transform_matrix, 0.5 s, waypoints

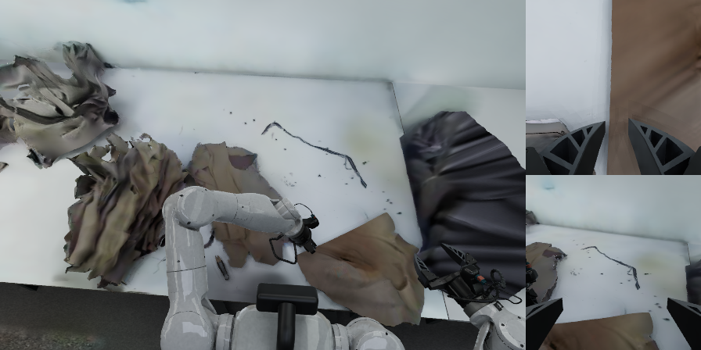R 257 -412 295, 89 38 -27, 39 -92 1, 89. L 359 -114 41, 1 -48 -88, -84 -48 25, 31. Camera -95 43 1141, 57 3 -82, 8 -100 1
right matrix: 0.243 0.394 0.886 0.257 0.111 -0.919 0.378 -0.412 0.964 0.006 -0.267 0.295; gripper: 0.089
left matrix: 0.539 -0.842 0.011 0.359 -0.735 -0.477 -0.481 -0.114 0.410 0.251 -0.877 0.041; gripper: 0.031

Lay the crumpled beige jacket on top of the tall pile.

left matrix: 0.539 -0.842 0.010 0.358 -0.735 -0.476 -0.482 -0.114 0.410 0.253 -0.876 0.020; gripper: 0.030
